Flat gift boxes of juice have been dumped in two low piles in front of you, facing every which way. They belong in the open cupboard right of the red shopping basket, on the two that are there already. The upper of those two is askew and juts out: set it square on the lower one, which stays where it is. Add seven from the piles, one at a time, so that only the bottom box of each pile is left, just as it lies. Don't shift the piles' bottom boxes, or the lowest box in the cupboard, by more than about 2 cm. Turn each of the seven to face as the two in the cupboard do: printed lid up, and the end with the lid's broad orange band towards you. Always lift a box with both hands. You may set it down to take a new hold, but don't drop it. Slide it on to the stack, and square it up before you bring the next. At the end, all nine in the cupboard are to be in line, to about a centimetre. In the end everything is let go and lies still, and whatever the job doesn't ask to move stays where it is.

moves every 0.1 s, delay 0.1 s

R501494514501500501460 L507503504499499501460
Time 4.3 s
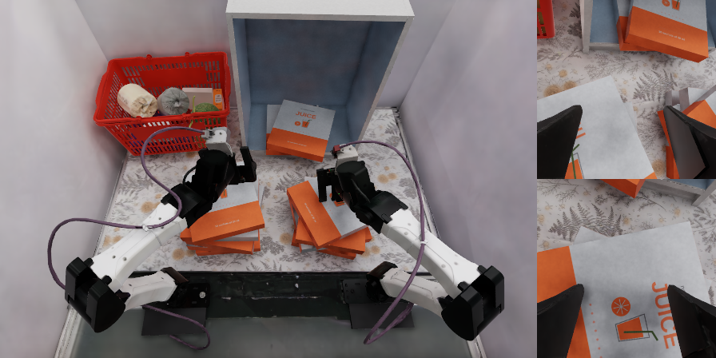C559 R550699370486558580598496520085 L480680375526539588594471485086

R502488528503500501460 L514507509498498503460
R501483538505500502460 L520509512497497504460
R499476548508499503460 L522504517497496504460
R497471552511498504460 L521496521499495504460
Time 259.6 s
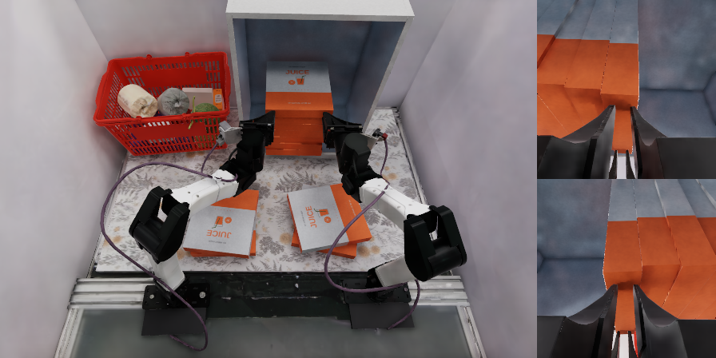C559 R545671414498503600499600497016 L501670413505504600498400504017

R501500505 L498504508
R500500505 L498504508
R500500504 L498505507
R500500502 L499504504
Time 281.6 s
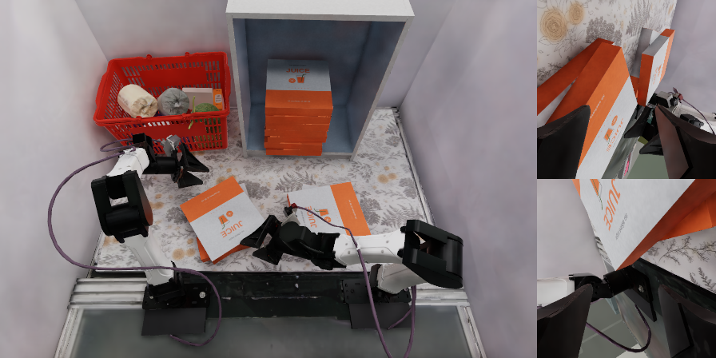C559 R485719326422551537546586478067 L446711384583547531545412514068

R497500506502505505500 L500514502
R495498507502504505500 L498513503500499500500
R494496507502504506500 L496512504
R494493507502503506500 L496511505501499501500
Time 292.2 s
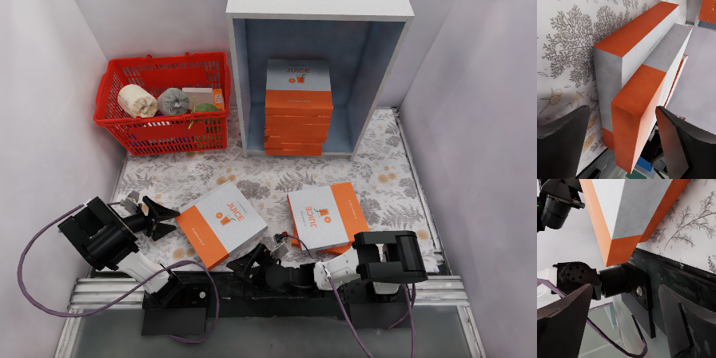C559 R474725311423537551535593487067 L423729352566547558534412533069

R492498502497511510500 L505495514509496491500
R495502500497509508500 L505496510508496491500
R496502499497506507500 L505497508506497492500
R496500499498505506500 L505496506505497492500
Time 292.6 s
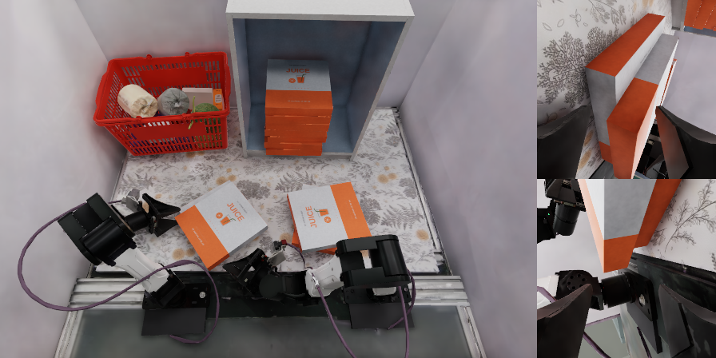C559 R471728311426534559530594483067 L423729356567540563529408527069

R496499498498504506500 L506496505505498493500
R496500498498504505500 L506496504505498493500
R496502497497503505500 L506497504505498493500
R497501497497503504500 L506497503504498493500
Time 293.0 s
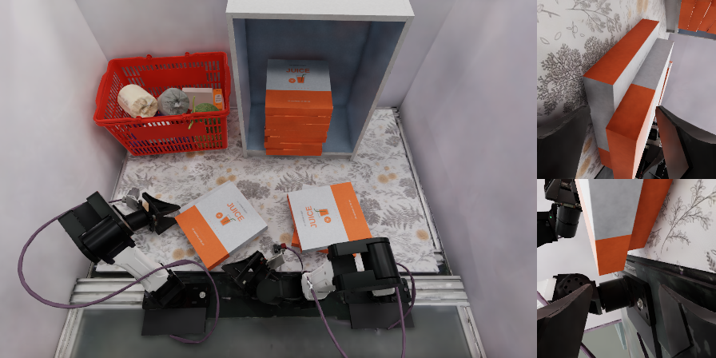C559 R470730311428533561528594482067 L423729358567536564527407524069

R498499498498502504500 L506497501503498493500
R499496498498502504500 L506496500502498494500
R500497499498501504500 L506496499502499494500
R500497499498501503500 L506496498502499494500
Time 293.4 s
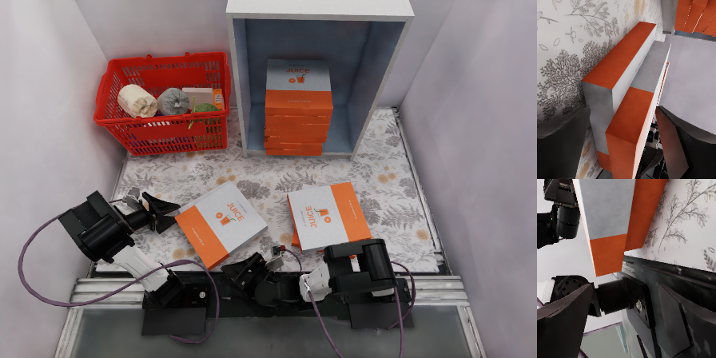C559 R470730311429532562527595481067 L423729359567535565526406524069

R500497499498500503500 L506496498502499495500
R500498498498500503500 L506497498502499496500
R500498499 L503498499501499497500
L501497501
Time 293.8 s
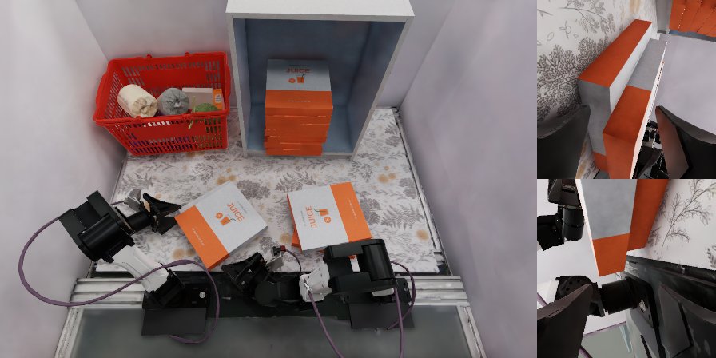C559 R469729310428531562524595480067 L424729358568531566521405524069

R502501500 L499498501
R502502500
R502503500
R503503500
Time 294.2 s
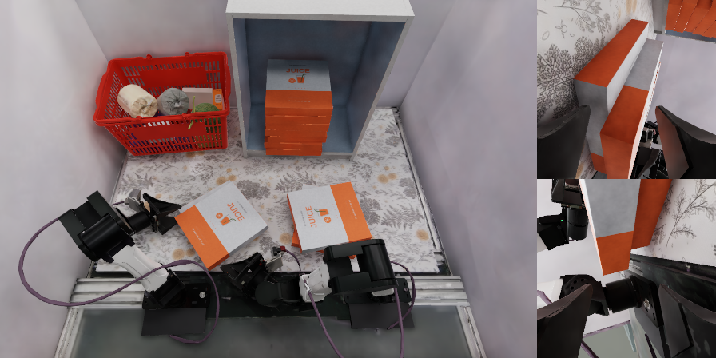C559 R469729310428531562523595479067 L424728358568530566520405523069

R503503500
R496503508502504499500 L501499492501500499500
R490503516503509501500 L503498484501499498500
R485504522504512501500 L505498481502500497500
R481499525504513502500 L508498479502500496500
R485493520503511503500 L508498485502501497500
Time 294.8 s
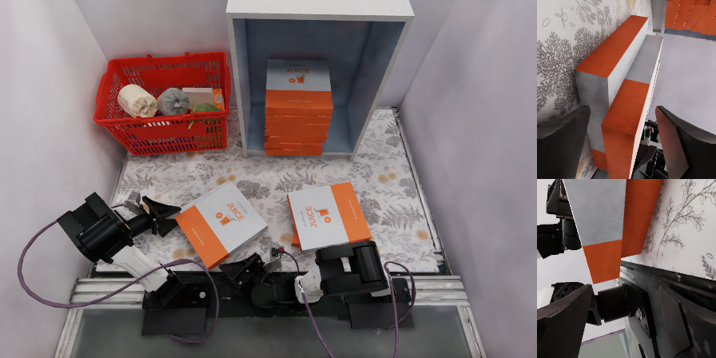C559 R466732313432530567523595481067 L425728355568528567519404521069

R488494519503510502500 L510499487502501496500
R490498517503510500500 L509500488501500496500
R491502515503509498500 L508500489501500496500
R492500513502508499500 L507501491500500496500
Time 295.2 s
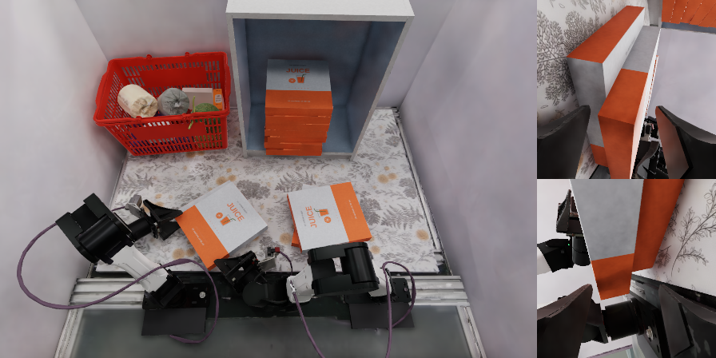C559 R463731316436527572519596481067 L427728352569526567518403518069

R493497511502506501500 L506501493501500497500
R492495509502506502500 L506502494
R490494508502505503500 L506502494
R489491507501505504500 L505502495500500498500
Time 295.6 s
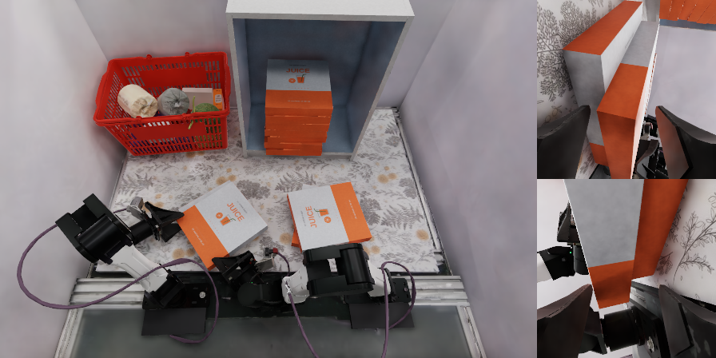C559 R462732317439526574519597482067 L428728351570524568517403517069

R490490506501504504500 L503502496
R493491506501504503500 L502502497
R495493506501503502500 L502502497
R496495506501503502500 L502502497
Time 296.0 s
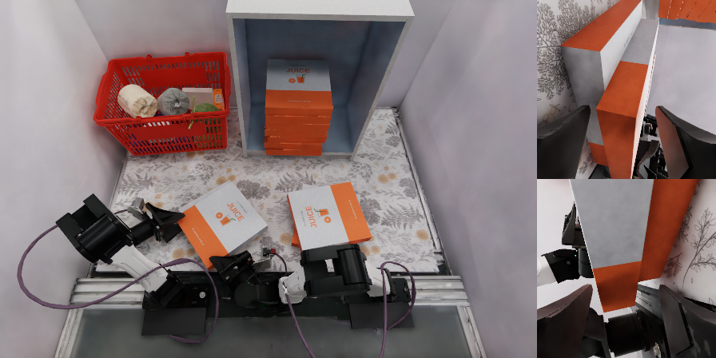C559 R460731318440524576516597482067 L429728351570523568517403516069

R496495506501503502500 L502502497
R496495505 L501501498
R496495504
R498496503
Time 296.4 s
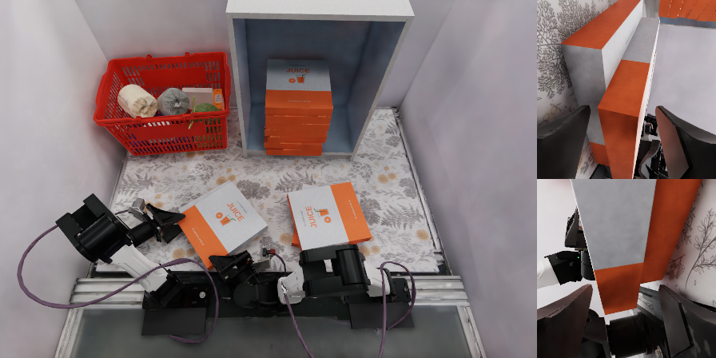C559 R459730318441523577514597482067 L429728350570523567517403516069

R499498502
hold
hold
hold
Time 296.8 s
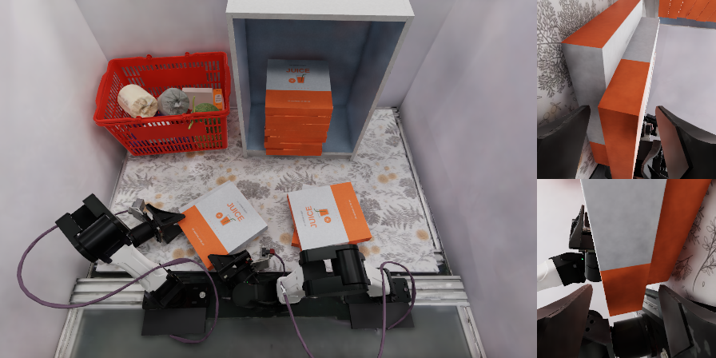C559 R459729319441522578514597482067 L429728350570523568516403516069

hold
hold
R500501500500499499460 L500500500500500500460
R500501499500499499460 L500500500500500500460
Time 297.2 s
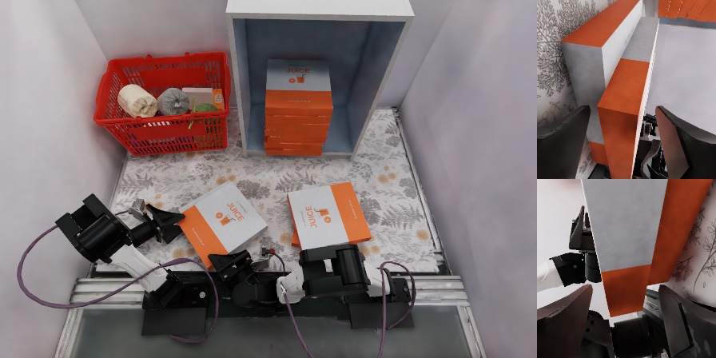C559 R459729319441522578514597482062 L429728350570523567516403517063

R500501499500499499460 L500500500500500500460
R500502499500499499462 L500500500500500499461
R500502499500499499462 L500500500500500500461
R500501499500499499462 L500500500500500500461
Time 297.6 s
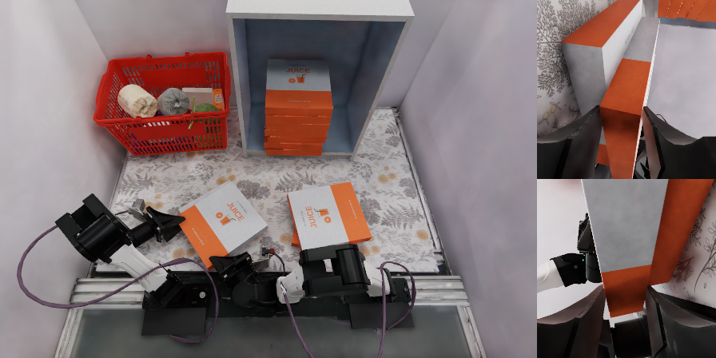C559 R459729319441522578513597482038 L429728350570523568516403516040

R504488498503499501490 L495486504503501501490
R507475497506498503490 L491473508507501503490
R507465496508498505490 L492463507508500502490
R508458496510498506490 L493457506508500501490
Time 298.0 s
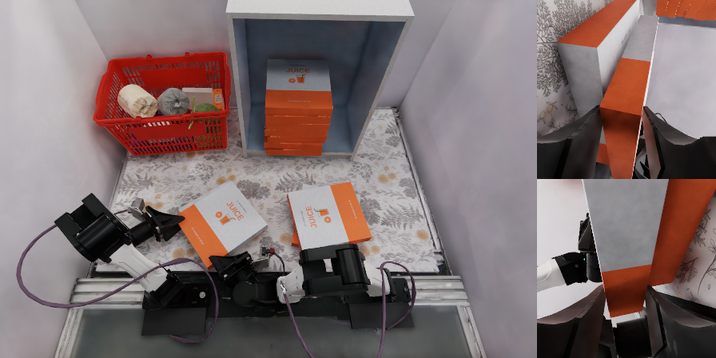C559 R459728320441520578512598484038 L429726350571522567516402516040

R508454494512498507490 L494455503510498500490
R508451492513496508490 L493454500510496498490
R513457492511493507490 L497466488508491497490
R516462491508490507490 L501475478505486496490
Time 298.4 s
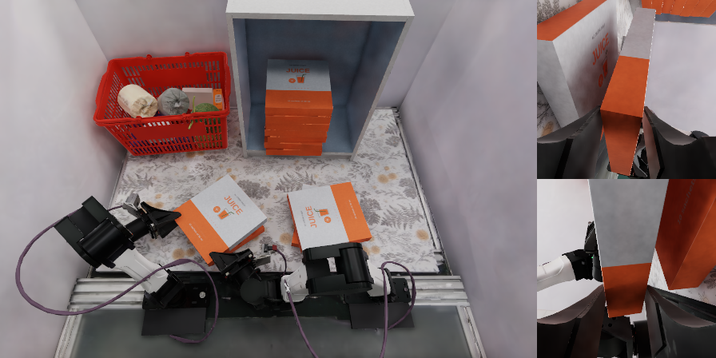C559 R461719320439509578507600494038 L428716348571518568513402512039

R521470491506487506490 L502484470504482498490
R523476492504486505490 L503491466503480500490
R519490492500487502490 L501501474501484503490
R515502493497489499490 L500510481499489505490
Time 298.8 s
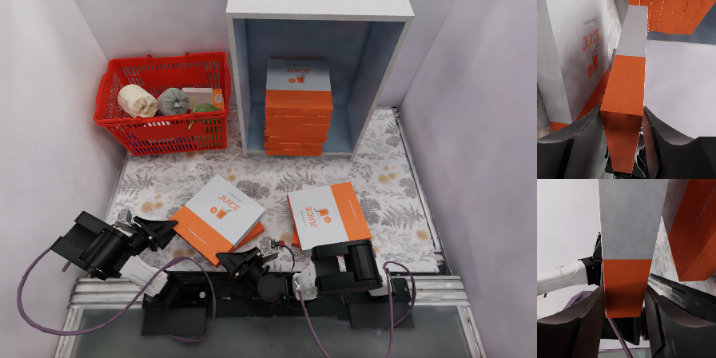C559 R466715318430506571505600497037 L428714338554515583506401514037

R510516494495492495490 L499518490497495507490
R508525495494495493490 L498523494496497508490
R507525496495496492490 L497520497497499508490
R505527496496497491490 L497521498496501508490
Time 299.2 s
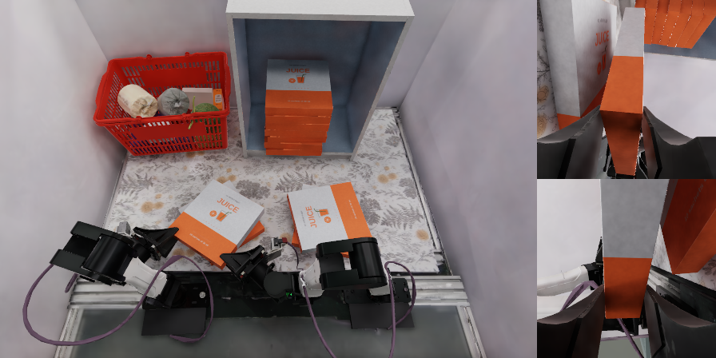C559 R468717318427510568506599492037 L429718336548518586507402516037

R503529496496497490490 L497522498495502508490
R504527496497497490490 L497520499496502508490
R502527496498497490490 L498520499497502508490
R500525496498497490490 L498520499497503508490
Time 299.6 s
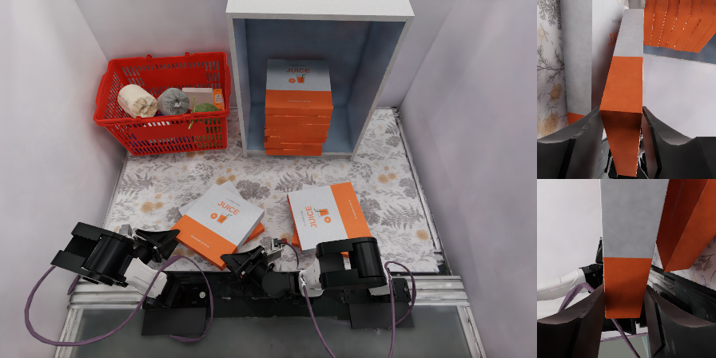C559 R468720318427513567507599488037 L429721336548521585506402520037

R499525496499497490490 L498520499497503508490
R498525496499497491490 L498520499497503508490
R500527497498498491490 L498521499497503508490
R501528498498499490490 L499521498497503507490
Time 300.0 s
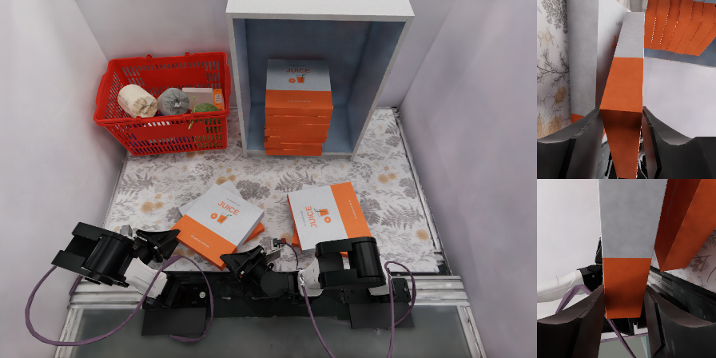C559 R467721318427514567508599487036 L428722337546521586506402520036

R502529499497500490490 L500521497496503506490
R503529499497500490490 L500520497496503506490
R503528499497500490490 L500519496495503506490
R504527499498500490490 L501518496495504506490
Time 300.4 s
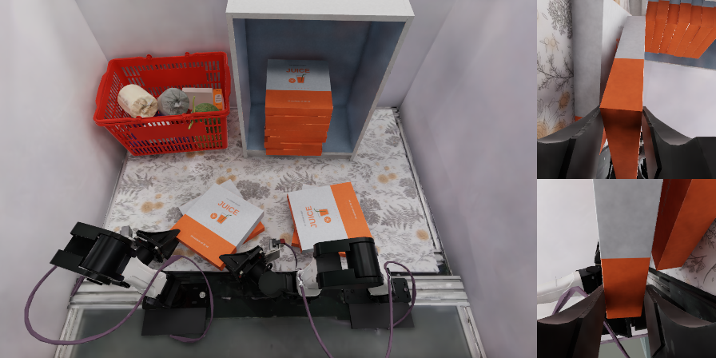C559 R467722318428516567508599486036 L428724337544519588506402519036

R505526498498500490490 L501517495495505506490
R505526498499500490490 L502516495495505506490
R505526498499500491490 L502516495495505506490
R506525499499500491490 L502515495495505506490
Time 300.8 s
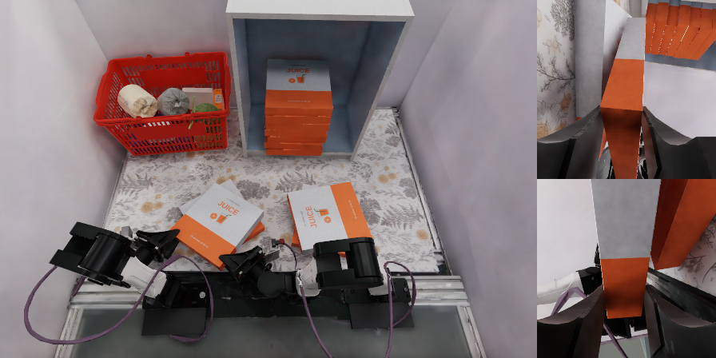C559 R466722318428516567509599486036 L428724338544519588505402519036

R506524500499500491490 L502514495495505506490
R506521500499500491490 L503512495495505505490
R506520500499500492490 L503511494495505505490
R507519500500500492490 L503511494495505504490
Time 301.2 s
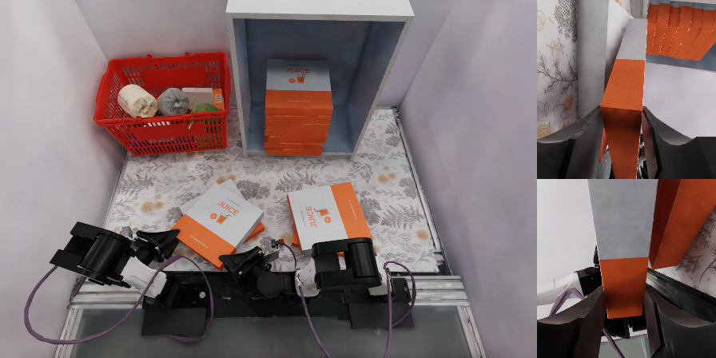C559 R466723318428517567509598485036 L427725338543519588506402519037

R507518500500500492490 L503510494495505504490
R506518500500500492490 L503510494495504504490
R506517501500500493490 L503509494495504504490
R506515501500500493490 L502508495496504504490
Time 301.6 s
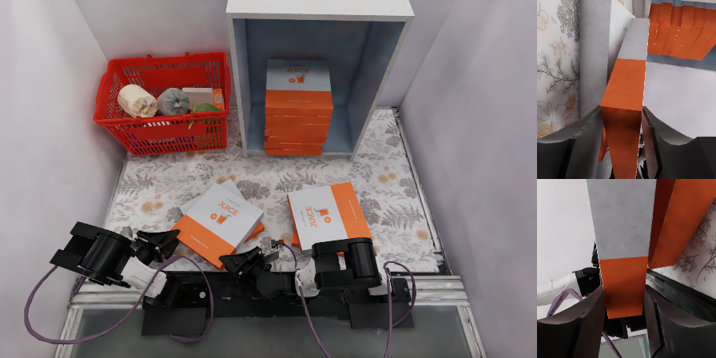C559 R466724318428518567511598484036 L427725338544521587507402520037

R505511500500500495490 L502505496497503503490
R504508500500500496490 L502503497498502502490
R503505500 L501501498
R502502501
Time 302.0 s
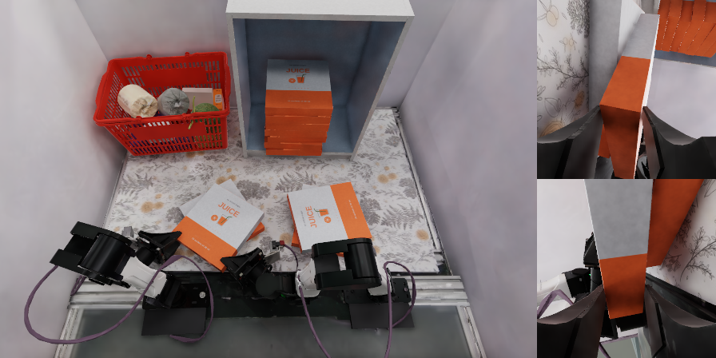C559 R467727318429522567515598484038 L428727337546524586511403522039

R501501501
hold
L500497500
R500497501 L500497500
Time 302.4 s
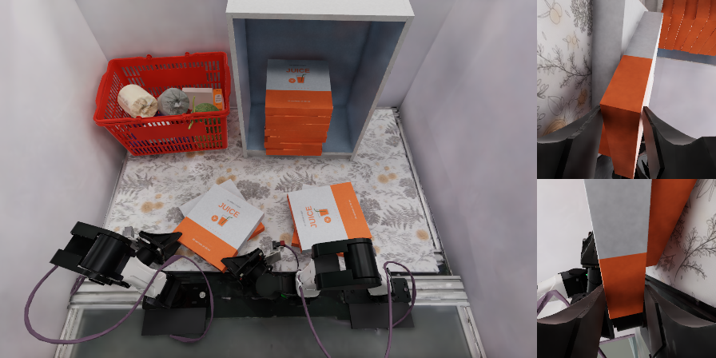C559 R468728318429523567517597484038 L428728336546526585512403523039

R500497501 L500497501
R500497501 L500497501
R499497501 L500496501
R499497501 L500496501
R499497501 L500496501
R499497501501500502531 L500496501501499499530
R499497501501500502531 L500496501501499498530
R499496501501500502529 L500496501501499498528
R495485501501500506500 L497486508507495495500
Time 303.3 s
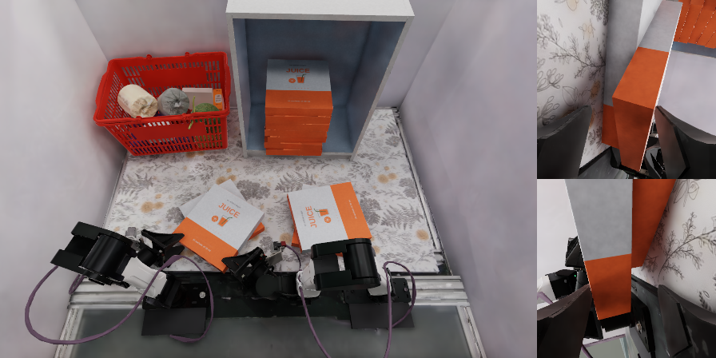C559 R469733317430527566522596484068 L429732334550534580517406529068

R494482502501501507500 L496484510508494494500
R494484501501501507500 L496484510508494495500
R494484501501501507500 L496485510508494495500
R492485503501500506500 L496483514510494495500
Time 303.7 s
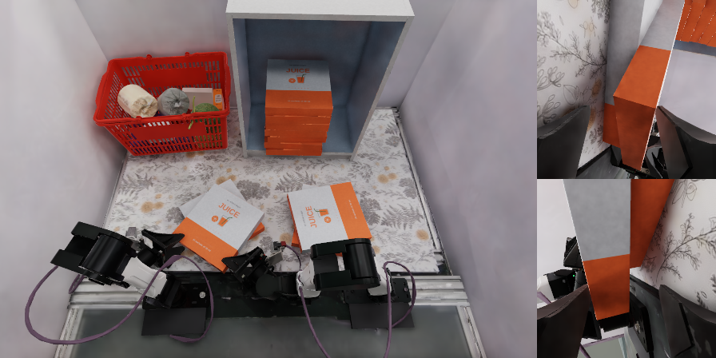C559 R469732317430527566523596485068 L429731334550533580518406528068

R491486503501500506500 L496482518511494495500
R489487503501499506500 L496481520512494495500
R488487500500499506500 L495483519512494496500
R487487499499499506500 L495487518510494496500
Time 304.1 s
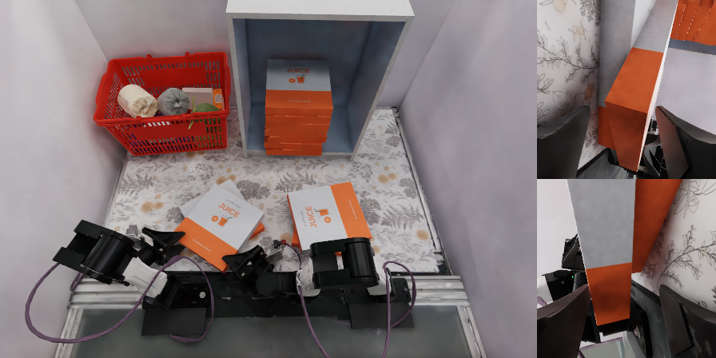C559 R469732319431526567523596486068 L430730336551530581517405525068

R485487499499498506500 L498490516508494495500
R484487499498498507500 L500493515507495494500
R484487498498498507500 L501493514506496494500
R485487496497497507500 L498491513507496494500
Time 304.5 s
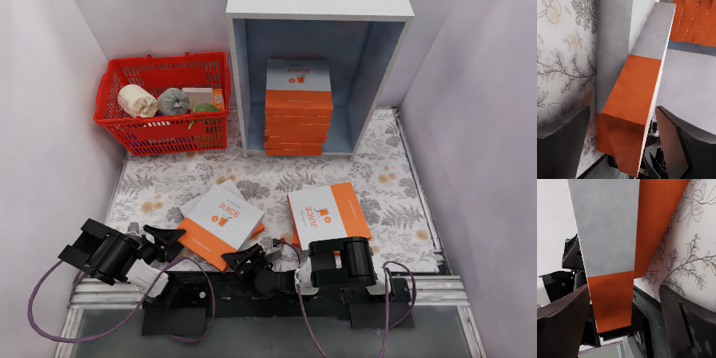C559 R468732321432526569522596486068 L431731338551530580516405526068

R486487494497497507500 L498490511507495494500
R487487493497496507500 L497488510508495495500
R487487492498496507500 L498488509508495495500
R487488492497496507500 L499487508509496495500
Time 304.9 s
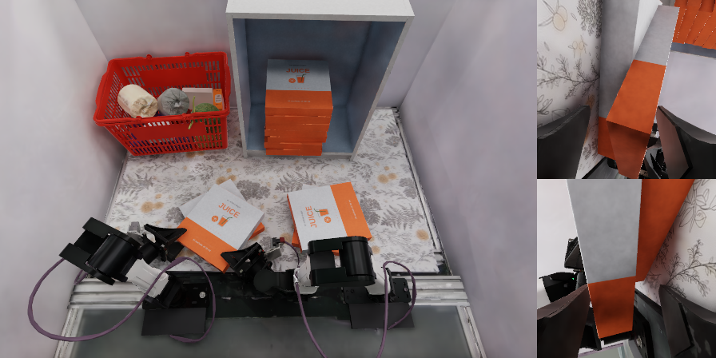C559 R468732322432526569522596486068 L430732339551531580515405527068

R487487492498497507500 L499487508509496495500
R488488492498497507500 L499487507508496496500
R491488493498497506500 L499489506507497496500
R494489496498498506500 L499491505505498497500
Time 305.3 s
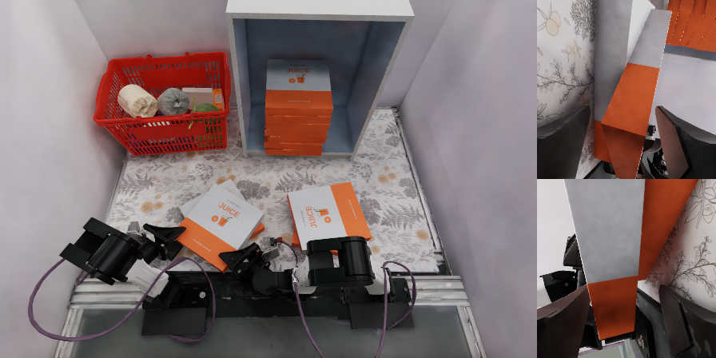C559 R466732321431525567522597486068 L430730340550527582513404524068

R496489498498499505500 L499494503504499498500
R497489499499500505500 L499497502
R498490499500501504500
R498491500500501503500
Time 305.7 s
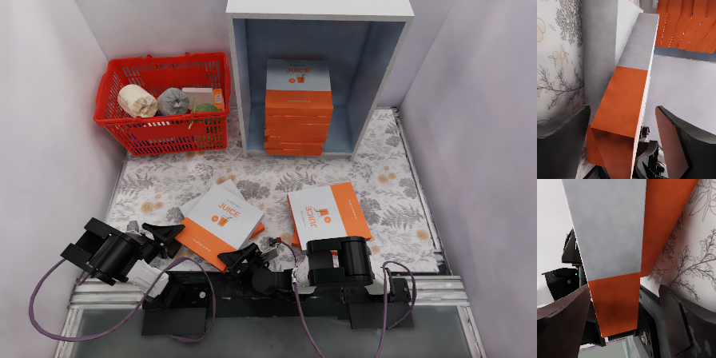C559 R465732320429525566520597485068 L430728341549522584510402520068

R499493500
R500495500
R501496500
R501496500
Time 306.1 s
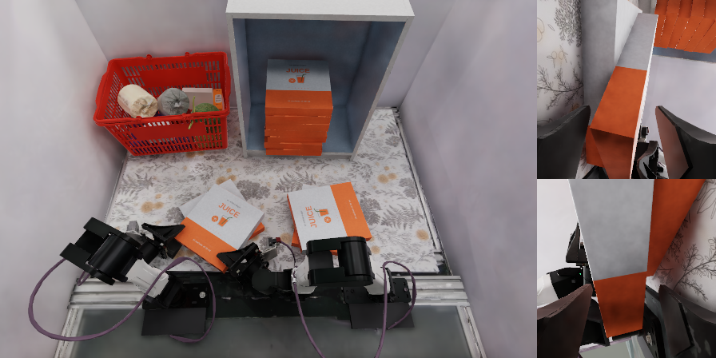C559 R465731320429524566518597484068 L430728341549522584509402520068

R501496500
R501496500
R501497500
hold
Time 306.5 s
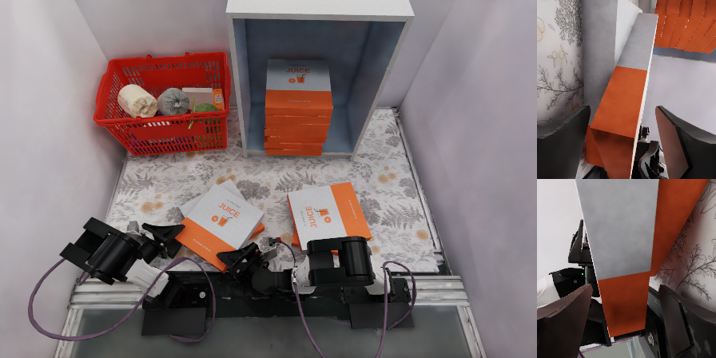C559 R465729320429523567517597484068 L430728341549522584510402519068

hold
R501502500
R501502500
R501502500
R501502500
R501502500
R501502500
R501502500
R501502500500500499460 L501500499499500500460
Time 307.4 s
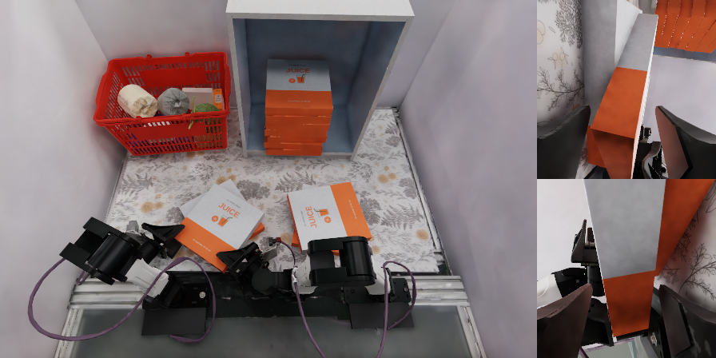C559 R465729321429523567517597484068 L430728341549522584510402519068

R501502500500500499460 L501500499499500500460
R501502500500500499460 L501500499499500500460
R501503500500499499460 L501500499499500500460
R501503500500500499460 L501500499499500500460
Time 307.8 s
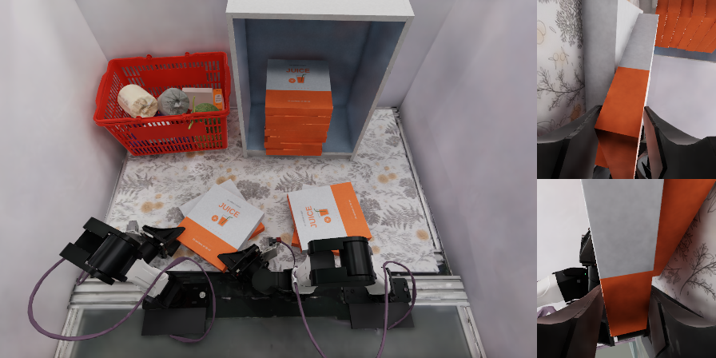C559 R465729321429523567516597484041 L430728341549522584511402519042

R501503500500499499460 L501500499499500500460
R500484504500499501490 L499485505500500501490
R500465508500499502490 L496471511
R500457515 L497466517499499502490
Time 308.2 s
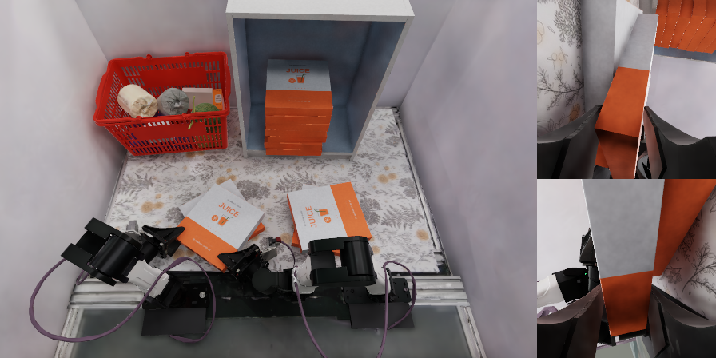C559 R465726321429522567515598484040 L430726341549523584512403520041

R500459518 L498469520498499500490
R499464524502499500490 L497473527499498500490
R498468528503500500490 L494476533500497500490
R502464534506507503490 L496474538504497499490
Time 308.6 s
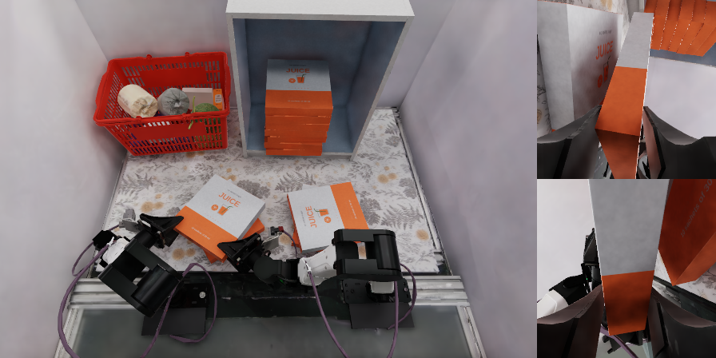C559 R466716326429522567513597482040 L431716346550525583511403523040

R505458538508513506490 L496468541508496498490
R511450540511519508490 L500461545512496497490
R515442542512522510490 L503454547514496496463
R521439540513523509490 L506440546520495499465
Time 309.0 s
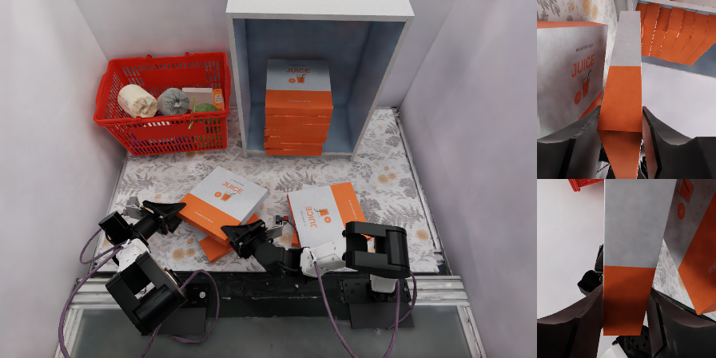C559 R469708337437517576507598484038 L433711356551523583505403524036

R526438538512523510490 L507429544523494500465
R530443533511522507490 L508428537522491500465
R534449531509522505490 L510430531519490499490
R534456529508520503490 L509434526516490499490
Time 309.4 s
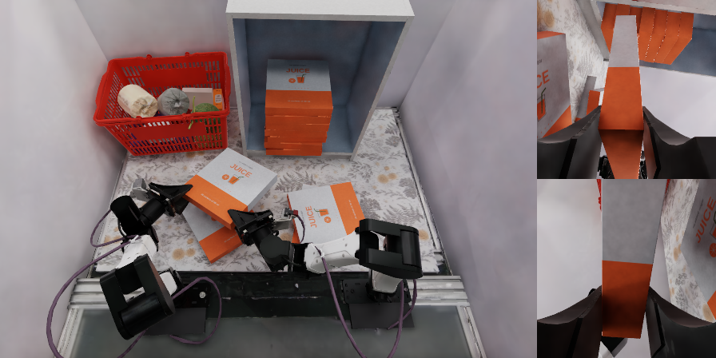C559 R476694345451506587500600493036 L441697366552512584501401513036

R541451528505521503490 L514435521512488499490
R546447527503523504490 L520437517509487499490
R556445525501524503490 L527438511505485498490
R562444523500525503490 L531440506503485497490
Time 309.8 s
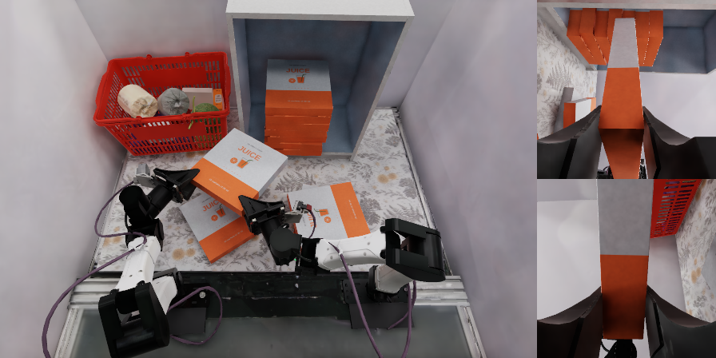C559 R486681350464502593497600496035 L450681370548505588503400504036

R566447521500524502490 L533446501500483496490
R569450520499524502490 L534450498499482496490
R566458518499522502490 L532461497498482497490
R561464516499521502490 L528470497498483497490
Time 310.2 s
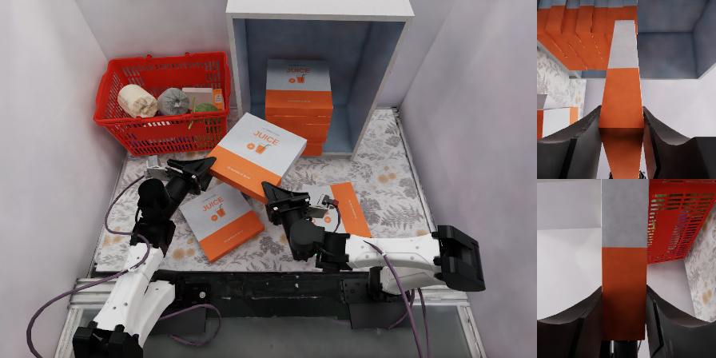C559 R501669351474503597497600496035 L463668368539505592504400504036

R556469515500519502490 L525478499497484497490
R555471515500518502490 L526479498498484498490
R556469515500517502490 L528476496499484498490
R556469514501517502490 L528473494501485498490
